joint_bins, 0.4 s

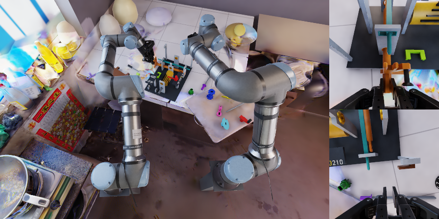R joints -73 -123 -74 -73 90 -40, 715 -231 153, 1 -1 -100, 84 -55 1, 15. L joints -88 -156 -30 -96 64 122, 830 85 44, -19 -45 -87, -89 45 -4, 18. Camera -122 18 1068, 47 0 -89, -4 -100 -2

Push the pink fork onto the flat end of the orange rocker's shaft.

128 128 128 128 128 128 46 127 129 127 129 130 127 0
